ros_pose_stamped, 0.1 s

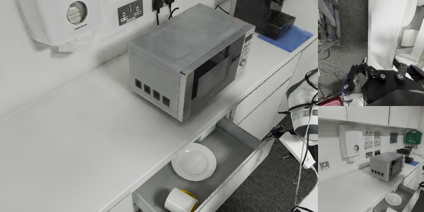R 353 -226 -95, 44 5 -90, 89 12 44, 88. Camera 93 579 848, 55 -44 -71, -62 -78 0
pose: {position: {x: 0.3532, y: -0.2258, z: -0.0947}, orientation: {x: 0.643, y: 0.731, z: 0.167, w: 0.154}}
gripper: {position: 0.0878}

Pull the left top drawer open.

pose: {position: {x: 0.2636, y: -0.2287, z: -0.0974}, orientation: {x: 0.661, y: 0.730, z: 0.130, w: 0.114}}
